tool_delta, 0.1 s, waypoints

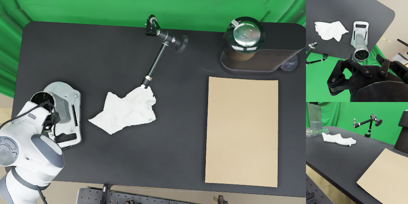R -381 1088 120, -10 94 31, -97 -1 -25, 82. Camera 1426, -1 99 16, 100 1 0

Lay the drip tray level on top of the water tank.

R508499490501503497501
